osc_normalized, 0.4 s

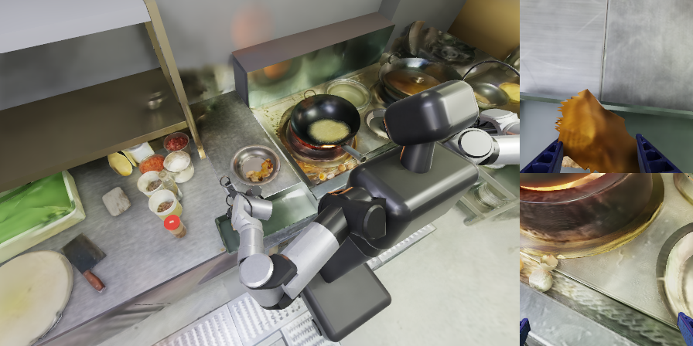R 240 -514 191, 71 40 -57, 49 -87 0, 103. L 305 429 108, 48 5 -87, 9 -100 -1, 51. Camera -113 541 1048, 48 -26 -84, -47 -88 0

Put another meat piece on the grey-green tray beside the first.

[0.000, 0.000, 0.000, 0.000, 0.000, 0.000, -1.00, -0.503, 0.157, -0.131, -0.004, 0.019, -0.179, 0.38]
